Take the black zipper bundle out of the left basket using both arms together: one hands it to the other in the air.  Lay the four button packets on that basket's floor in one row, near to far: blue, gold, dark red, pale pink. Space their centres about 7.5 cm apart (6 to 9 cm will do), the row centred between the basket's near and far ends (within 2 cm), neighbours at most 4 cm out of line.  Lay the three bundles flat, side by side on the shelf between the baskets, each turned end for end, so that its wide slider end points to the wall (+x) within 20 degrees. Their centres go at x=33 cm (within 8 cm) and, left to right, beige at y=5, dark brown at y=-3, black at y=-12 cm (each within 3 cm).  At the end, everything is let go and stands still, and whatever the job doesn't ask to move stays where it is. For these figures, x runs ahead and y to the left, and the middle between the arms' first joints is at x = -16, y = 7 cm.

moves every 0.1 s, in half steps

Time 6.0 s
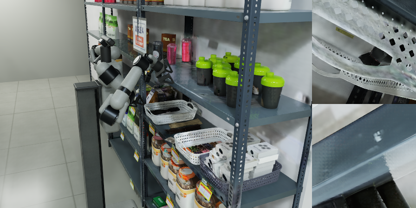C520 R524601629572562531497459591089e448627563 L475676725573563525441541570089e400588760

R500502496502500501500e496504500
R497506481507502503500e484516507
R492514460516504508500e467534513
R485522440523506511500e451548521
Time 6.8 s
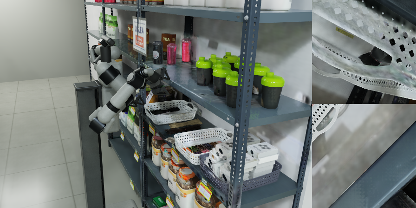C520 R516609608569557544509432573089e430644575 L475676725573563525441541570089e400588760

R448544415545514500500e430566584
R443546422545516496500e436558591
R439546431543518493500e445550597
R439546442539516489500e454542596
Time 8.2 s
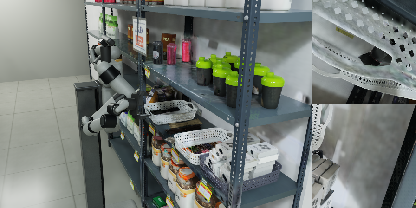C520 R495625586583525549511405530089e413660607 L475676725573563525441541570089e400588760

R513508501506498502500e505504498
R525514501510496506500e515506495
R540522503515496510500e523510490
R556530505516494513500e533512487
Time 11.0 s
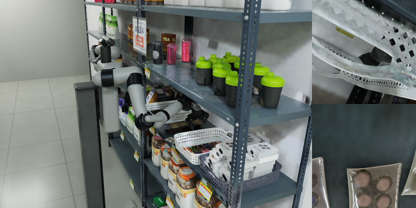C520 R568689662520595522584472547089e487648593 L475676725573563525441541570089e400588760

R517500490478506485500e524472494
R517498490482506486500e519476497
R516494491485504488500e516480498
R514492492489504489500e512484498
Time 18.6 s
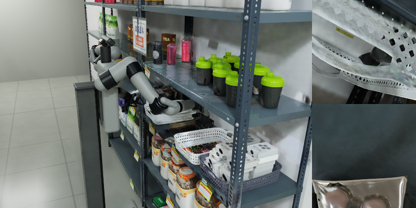C520 R576702661499600504589499546055e504630606 L475676725573563525441541570089e400588760

R500500500500500500481
R500498500500500500481
R501500498500500500481
hold
R500484500
R500468500
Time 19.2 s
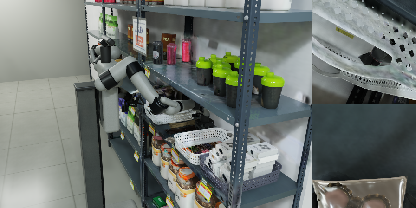C520 R576701661499600505589499546055e505629605 L475676725573563525441541570089e400588760

R501466498
R499476497
R495492496
R494500498e504486500
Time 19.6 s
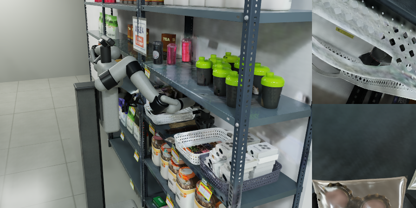C520 R576697662499600505589498546055e505627604 L475676725573563525441541570089e400588760

R494500498e504486500
hold
R505500493
R503500497
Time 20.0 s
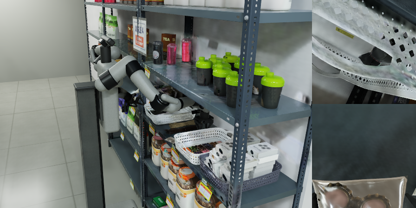C520 R575697662498600505588499547055e506626604 L475676725573563525441541570089e400588760

hold
hold
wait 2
R496480526511500487490
R492462553522500476490
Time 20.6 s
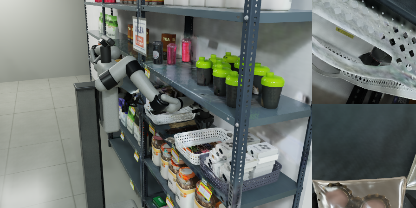C520 R576693665505599510589491545055e505626602 L475676725573563525441541570089e400588760

R482454568528498472490
R480464563527500474490
R474472556521500480490
R474474556515500482490
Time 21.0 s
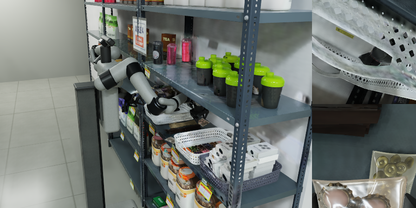C520 R574685677522594526586469542055e502629598 L475676725573563525441541570089e400588760

R477476553513498484490
R470480555508496484490
R466482560506496485490
R461476571508496486490
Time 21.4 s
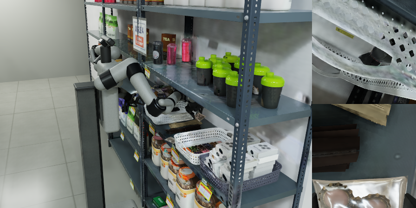C520 R569680688534588532580455540055e501631599 L475676725573563525441541570089e400588760

R477480549506498490490
R476482551506496491490
R475480559505498487490
R464474574508496486490
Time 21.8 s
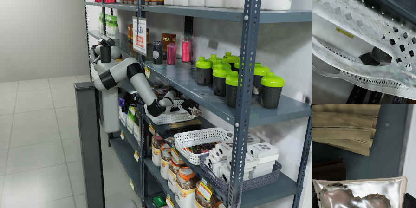C520 R564677699541584535575447539055e501633604 L475676725573563525441541570089e400588760

R472480554507496492490
R480484550504500495490
R481492559501504496490
R465492583503502497490
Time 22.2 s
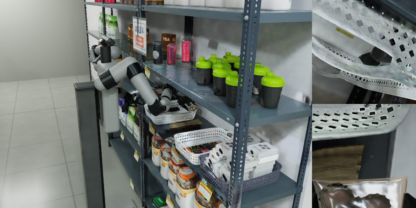C520 R560674710545581537573443536055e502635612 L475676725573563525441541570089e400588760

R476494555
R479496552502502501490
R482502557499506502490
R467500577500502504490
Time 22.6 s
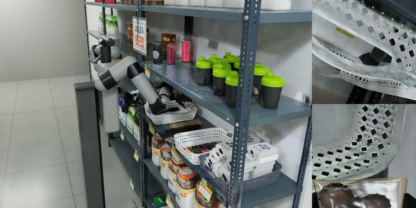C520 R557674721547581536575442533055e503636623 L475676725573563525441541570089e400588760

R472494560
R479500552500502504490
R480514557497506507490
R468514569499502508490
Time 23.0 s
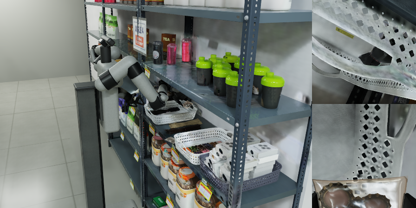C520 R554675732546582534577444530055e502636636 L475676725573563525441541570089e400588760

R477524564500498517490
R492544546496498526490
R502564529495494535490
R498572521494492536490
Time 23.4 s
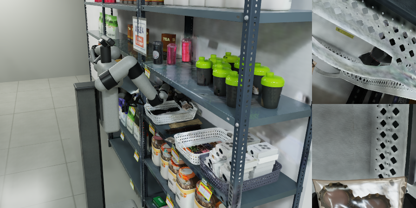C520 R555684740531589532585459532055e500635647 L475676725573563525441541570089e400588760

R495550513497494525490
R490538515497494518490
R489536517500492517490
R491530512499494513490e489504522
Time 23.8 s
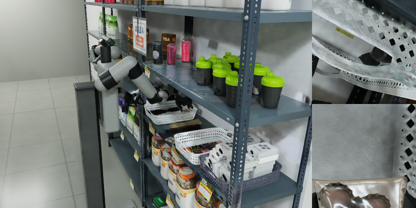C520 R556693741520593532589469535055e499634652 L475676725573563525441541570089e400588760

R493524508500498506490
R486526508
R486520508
R496510505
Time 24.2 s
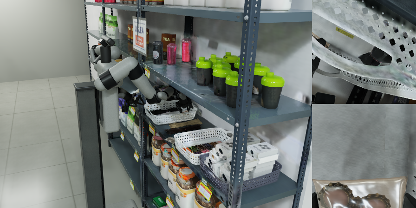C520 R555697741517594531589472535055e498635654 L475676725573563525441541570089e400588760

R498504506500496500514
R495500507502496501510
R496500505502498501507
R496500505
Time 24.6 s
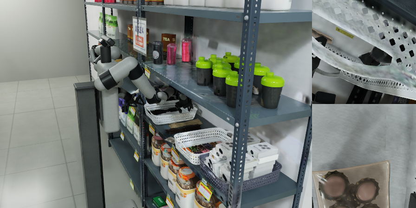C520 R555697741517594531589472535064e498635654 L475676725573563525441541570089e400588760

R496500505
R496500505
R497486503
R497474501
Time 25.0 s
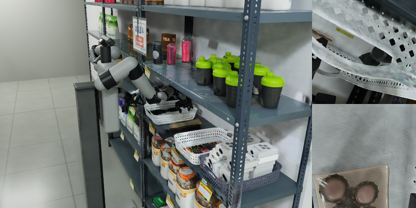C520 R555696742517593532589471536064e498635654 L475676725573563525441541570089e400588760

R498476499
R500486496
R498496493
R496500494
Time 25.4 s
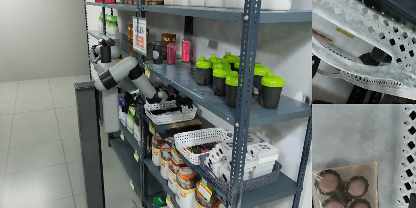C520 R555693742517593533589471536064e498635653 L475676725573563525441541570089e400588760

R495502496
R495502496
R495502496
R495502496
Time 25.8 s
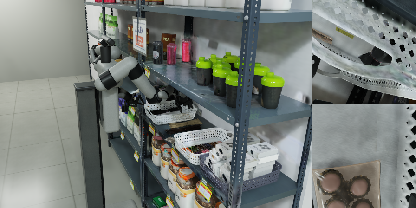C520 R555693742517593532589472536064e498635653 L475676725573563525441541570089e400588760

hold
hold
hold
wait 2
R501466475514496501500
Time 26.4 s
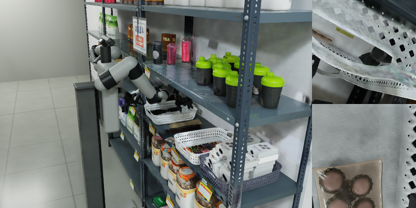C520 R554691742516593534589472536064e499635650 L475676725573563525441541570089e400588760

R500434451529492503500
R512434421528494500500
R513452413525496503500
R513472419516498498510
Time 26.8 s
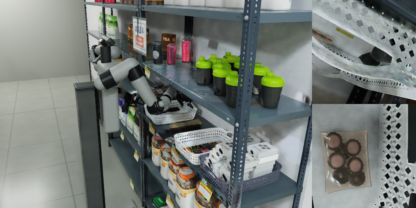C520 R556676729514584553588465533066e500642630 L475676725573563525441541570089e400588760

R516482427507504492510
R515492441503504493506
R519500441499508491514
R530504430496512488514
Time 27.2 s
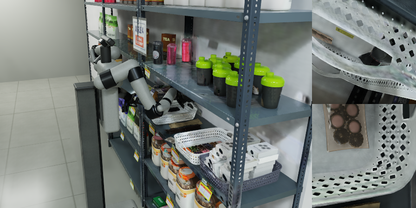C520 R557674719518582554587461531079e499644619 L475676725573563525441541570089e400588760

R530506428496514488508
R537512428495514491500
R540516432494514493500
R540516436496512494500
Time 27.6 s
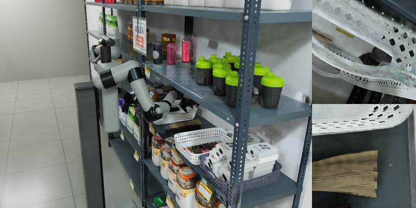C520 R564676704527583548587457525086e497644610 L475676725573563525441541570089e400588760

R539520440496512499500
R541524439496510500500
R537524444496508500500
R539530440495510502500
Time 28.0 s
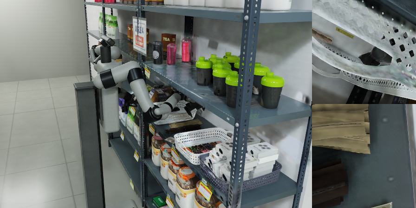C520 R571679692530585544589459520086e496643605 L475676725573563525441541570089e400588760

R537532439495508502500
R536528441495508502500
R534526447495508502500
R528520457496506500500
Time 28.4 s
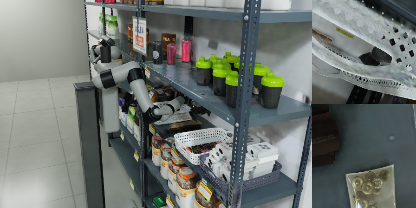C520 R577684682530587539591461516086e496643603 L475676725573563525441541570089e400588760

R522516466497504501500
R517514472497504501500
R516514476
R513510484
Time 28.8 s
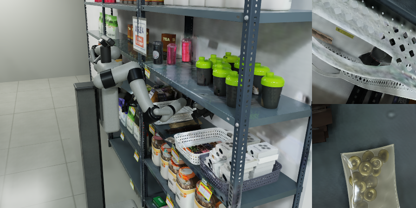C520 R580686677530588537592462515086e496642602 L475676725573563525441541570089e400588760

R513508484500502500500
R510508485
R510508485498502499500
R510508485
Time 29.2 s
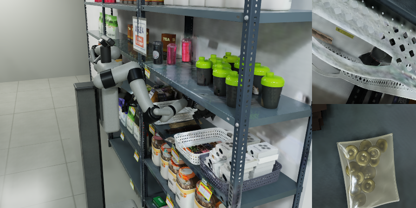C520 R582687674530588536592463514086e496642601 L475676725573563525441541570089e400588760

R511508483
R511504487
R507504492e495508502
R503504499e494510504
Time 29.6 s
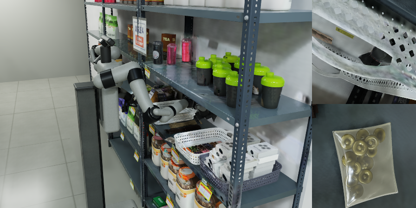C520 R583688672531589535592463513086e496642601 L475676725573563525441541570089e400588760

hold
hold
hold
hold
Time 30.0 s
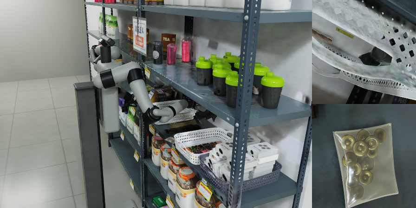C520 R583688672531588535592463514086e495643602 L475676725573563525441541570089e400588760

hold
hold
hold
R510516508500502515500
R518534515501502530500
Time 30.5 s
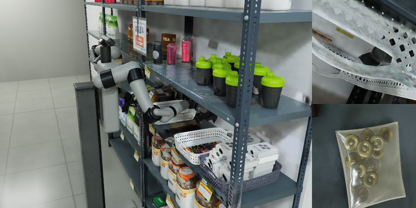C520 R584691672527590534593467513086e496643603 L475676725573563525441541570089e400588760

R523532524504500534500
R524520531505498530500
R516518526503498525500
R508516523502498522500
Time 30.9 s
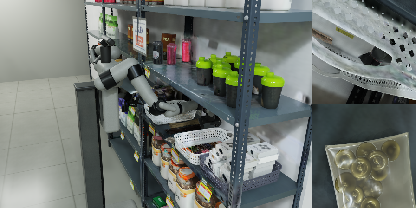C520 R587700675504593536599491513086e504637617 L475676725573563525441541570089e400588760

R503514514500500515500
R503508508501500509500
R502504505
R502504501499500504500
